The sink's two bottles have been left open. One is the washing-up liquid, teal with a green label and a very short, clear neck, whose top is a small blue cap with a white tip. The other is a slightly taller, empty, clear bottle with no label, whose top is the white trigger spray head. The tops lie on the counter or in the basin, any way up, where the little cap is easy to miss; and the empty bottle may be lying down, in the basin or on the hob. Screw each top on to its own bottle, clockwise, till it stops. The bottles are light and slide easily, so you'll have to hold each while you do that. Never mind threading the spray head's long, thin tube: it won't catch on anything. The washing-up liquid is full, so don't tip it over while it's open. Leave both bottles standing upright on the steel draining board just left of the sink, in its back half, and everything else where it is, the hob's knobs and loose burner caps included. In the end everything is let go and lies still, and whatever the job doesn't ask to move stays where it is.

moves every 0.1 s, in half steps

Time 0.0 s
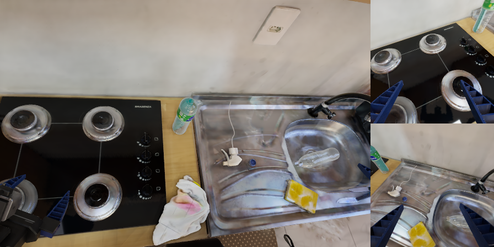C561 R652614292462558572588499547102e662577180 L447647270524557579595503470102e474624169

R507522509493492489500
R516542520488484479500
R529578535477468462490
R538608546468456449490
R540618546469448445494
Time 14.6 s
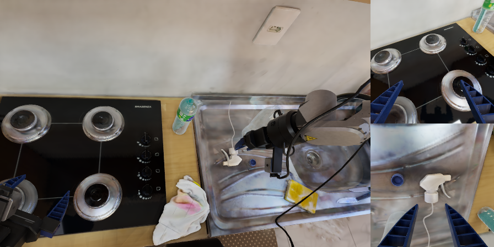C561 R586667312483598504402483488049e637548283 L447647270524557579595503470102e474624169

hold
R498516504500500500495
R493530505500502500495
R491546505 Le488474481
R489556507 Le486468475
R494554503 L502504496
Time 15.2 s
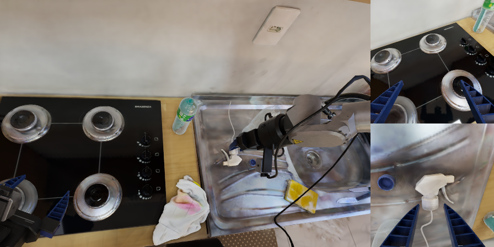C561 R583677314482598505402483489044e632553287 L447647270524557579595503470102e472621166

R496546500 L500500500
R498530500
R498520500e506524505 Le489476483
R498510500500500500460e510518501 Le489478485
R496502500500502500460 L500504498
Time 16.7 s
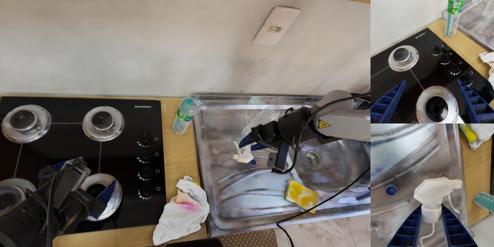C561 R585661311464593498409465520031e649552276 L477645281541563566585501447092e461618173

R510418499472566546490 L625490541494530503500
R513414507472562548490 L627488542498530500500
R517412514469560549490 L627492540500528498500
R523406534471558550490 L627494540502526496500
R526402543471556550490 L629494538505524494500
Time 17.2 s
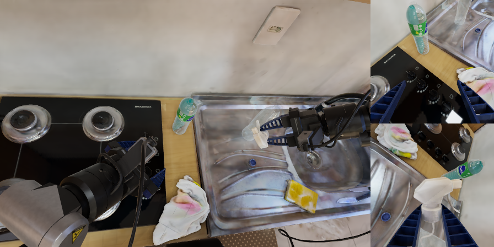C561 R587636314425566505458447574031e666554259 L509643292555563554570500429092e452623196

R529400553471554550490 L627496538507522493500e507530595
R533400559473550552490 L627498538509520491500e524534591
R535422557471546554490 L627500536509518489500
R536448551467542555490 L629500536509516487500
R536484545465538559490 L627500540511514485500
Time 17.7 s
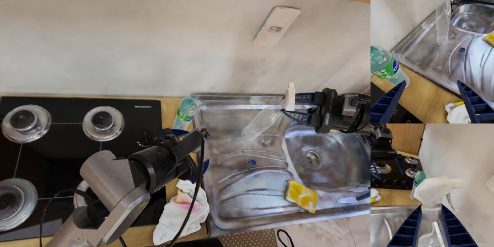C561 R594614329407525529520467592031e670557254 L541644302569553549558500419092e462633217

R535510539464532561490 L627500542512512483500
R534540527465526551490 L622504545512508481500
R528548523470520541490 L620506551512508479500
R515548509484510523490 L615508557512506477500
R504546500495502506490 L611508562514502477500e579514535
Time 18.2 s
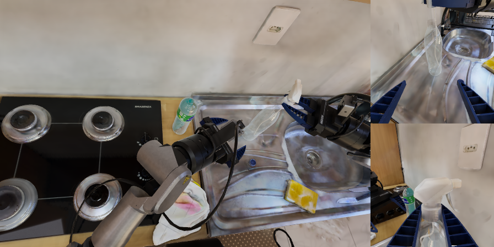C561 R600621335409498542542500591031e668570261 L572645316580533550553501415092e481640228

R502524500 L598510553512500479500
R502508500 L586508546510500481500
L559506533507500487500e518490542
L536502519503500492500e497486538
L515502507
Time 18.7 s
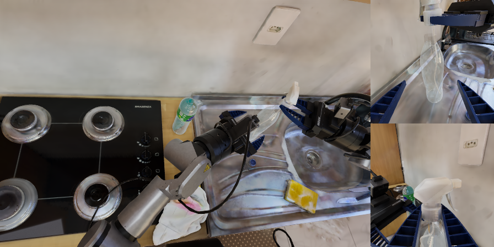C561 R600622335409498542542501591031e667572262 L588647325583520552553500415092e490639236

L506500501
hold
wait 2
L513504511
R500502500 L524506520
R500504502 L544508528
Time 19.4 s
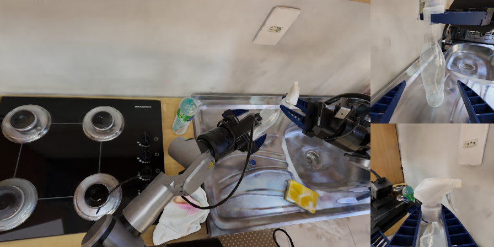C561 R600623335410498543543500591031e667572262 L592648329583520552554500416092e493638240

R500504502 L557510535e529474557
L555508531502502500484e525470558
R498502502 L548508526504502502484
R498502502 L534508519500500500492
L523502510e507480529
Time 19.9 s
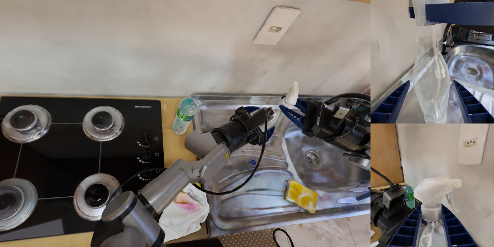C561 R600623335409498542542500591031e667572262 L603650335583519552554499416077e500633250

L510500505500500500460e496486520
L502502500502502502460
L500502500500500502460
L498502500500500502460
L500502500500500500460
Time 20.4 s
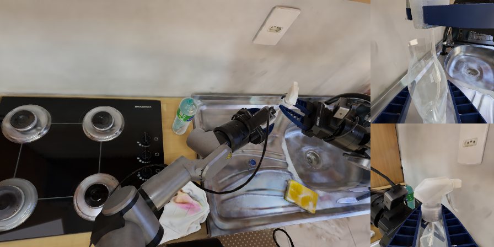C561 R600623335409498542542500591031e667572262 L604650336583519552553500415056e500631252

L500502500500500500460
hold
hold
hold
hold
R498504504498500500490
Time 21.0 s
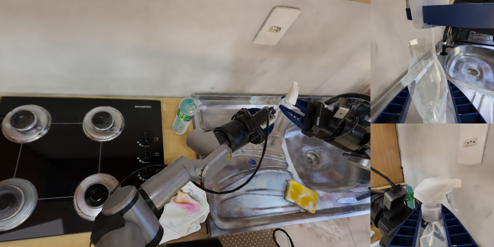C561 R600623336409498542542501591031e667573263 L604650336583519552553500415056e499631252

R495508508
R493514513496500498490
R490520517494500497490
R493522509
R498526500
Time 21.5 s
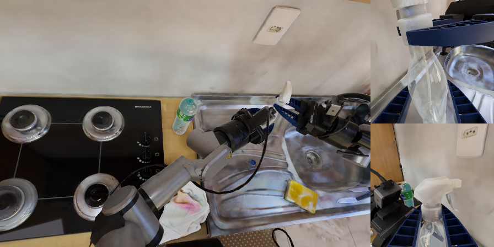C561 R598628338409500542542503591031e665575265 L604650336583519552553500415056e499631252

R502522498
R502516498
R500506500500502500516
R500504500500502500516
R500504498500500500513
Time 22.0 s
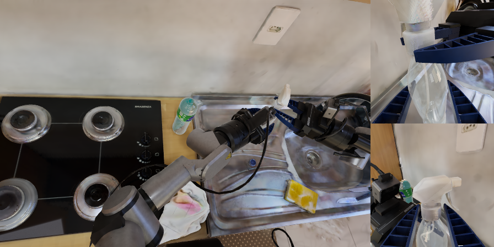C561 R598630338410500543543503590045e665577265 L604650336583519552553500415056e499631252

hold
hold
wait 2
R515498493
R529496487
R560484481505496486500
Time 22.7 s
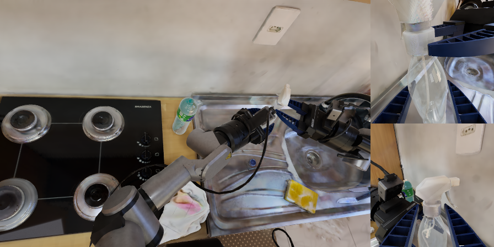C561 R602629335409501541541502591046e666575264 L604650336583519552553500415056e499631252

R581474475510490475500
R592446486522482454500
R587434490530472436500
R550426504540468435500
R506438505542464438500
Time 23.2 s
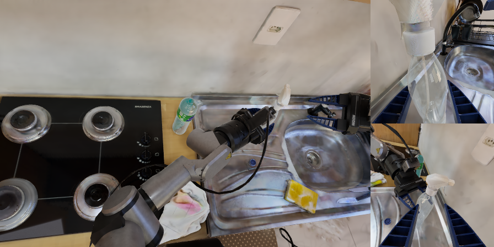C561 R620620330412540524510467594046e669559257 L604650336583519552553500415056e499631252

R466442503540458439500
R449442503541454441500
R440444503541452443500
R442448503537452443500
R445460507529450442500
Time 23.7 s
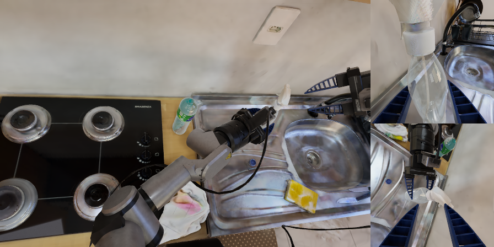C561 R611610331440580511449451571046e664548257 L604650336583519552553500415056e499631252

R447470509523450442500
R456488516513452441506
R462500521503452440506
R472506526499460446500
R478510526496466451500
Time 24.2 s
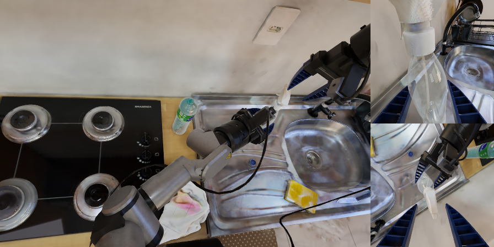C561 R602610335486599501408487537051e644540274 L604650336583519552553500415056e499631252

R486508519497478466500e410474536
R489506511498488480500e436476514
R505500509501496488500
hold
hold
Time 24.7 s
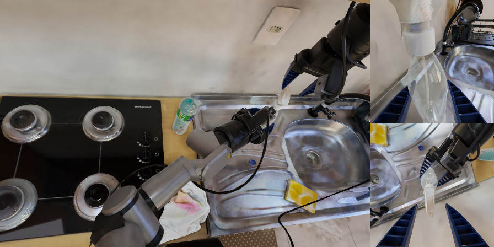C561 R601611337500600499404500528051e632537279 L604650336583519552553500415056e499631252

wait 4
R500510500498500500500
R502522500496502500500
R504544500492502499489
R504558500490504497489
R502550498492502497486e481508512
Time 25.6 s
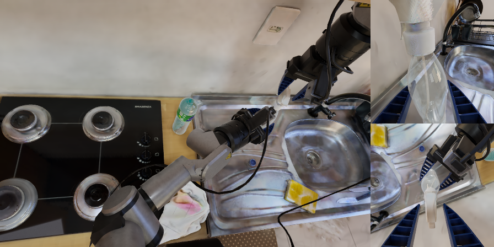C561 R601620337501600495405502530040e630540282 L604650336583519552553500415056e499631252

R500536496496500500491e488498503
R506514501500502498463
R500506498500500500466
R496500498500500500478
R498500498500500500479
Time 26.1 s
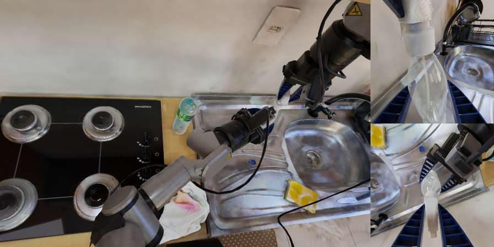C561 R602623337501600494405503531022e628539282 L604650336583519552553500415056e499631252

R498500498500498500479
R498502498
R498506498
R498510498
R498514498
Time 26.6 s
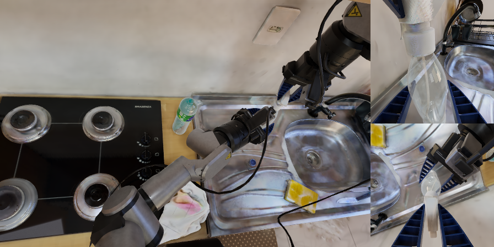C561 R602623337501600495405503530022e628539282 L604650336583520552553500415056e499631252

R500512498500542498490
R500512498498586496490
R500512498498588496490e472490501
R498510498501580494490e474488502
R500510498501554494490
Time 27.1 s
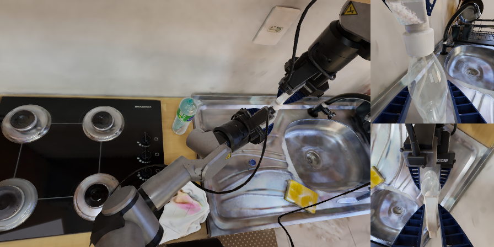C561 R602623337501600495446505584022e625537282 L604650336583520552553500415056e499631252

R498510498498530498490
R498510498498514500490
R498510498
R498510498
R498510498
R498510498
R498510498
R498510498
R498510498
R498510498
R498510498
R498510498
R498510498
R498510498
R498510498500542498490
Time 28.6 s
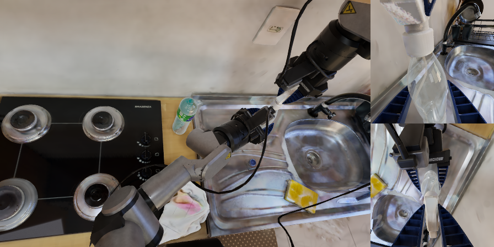C561 R602623337501600494460505592022e623537282 L604650336583520552553500415056e499631252

R498510498500586496490
R498512498501594494490
R498508500501594494490
R498506502501594494490
R498502502501594494490
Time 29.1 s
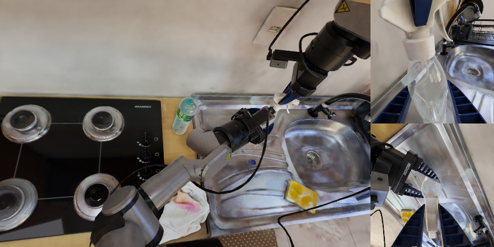C561 R602624336501600494548505587022e619536283 L604650336583519552553500415056e499631252

R498502504503594494490
R498502504503594494490e498504502
R500502504503594494490e502506502
R497502506502594496490
R499502506502586496490
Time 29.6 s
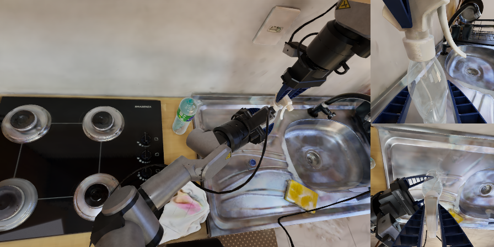C561 R601625336501600493599501516022e617537283 L604650336583519552553500415056e499631252

R501502506503574494490
R501500506502550496490
R501500506502530498477e510502499
R501500506502514498477e512502501
R500502504502504502476
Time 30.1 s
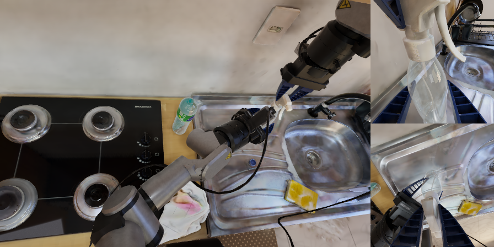C561 R601625336501600493598498482024e617537283 L604650336583519552553500415056e499631252

R500502504
R499500506
R499500506
R500500504
R500500504
R500500504
R500500504
R500500504
R500500504
R500500504
R500500504
R500500504502500500523
R500500504502500500523
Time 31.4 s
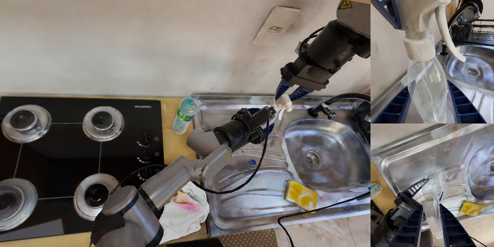C561 R601625337500600495598499481035e618537283 L604650336583519552553500415056e499631252

R500500502500500500517
hold
hold
hold
hold
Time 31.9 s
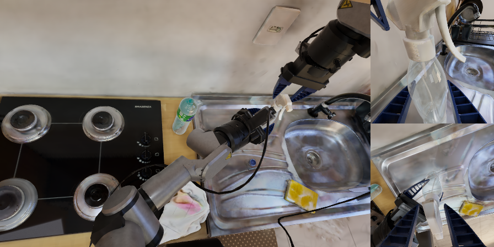C561 R601625337501600495598498481045e617536283 L604650336583519552553500415056e499631252

R500480498 L498500500500500500527
R500458500 L498500500500500500527
R498446504 L498500502500500500521
R498446504 L500496502e489490513
R498468504 L500496502e491490513
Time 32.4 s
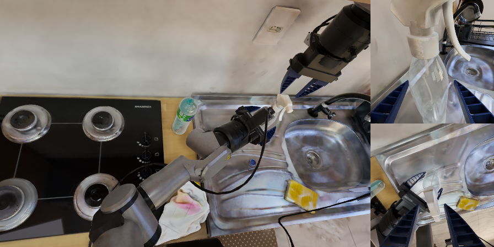C561 R602615337501600494598498481045e617534282 L604651336583520552553499415080e498631253

R498488504 L500496500
R500498500
hold
hold
hold
